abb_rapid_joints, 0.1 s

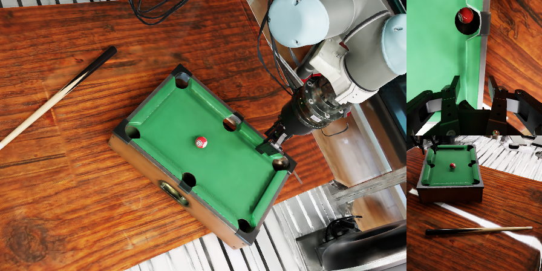R joints 7 -64 77 -102 -90 -205, 644 190 84, 0 0 -100, -56 83 0, 47. Camera 794 -357 762, -25 50 -83, 37 84 39
MoveAbsJ [6.7,-64.3,77.0,-102.3,-90.4,-205.2], vmax, fine, tool0;
g_MoveTo 46.5;

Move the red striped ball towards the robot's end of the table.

MoveAbsJ [5.5,-65.8,75.5,-98.8,-90.2,-206.5], vmax, fine, tool0;
g_MoveTo 48.2;
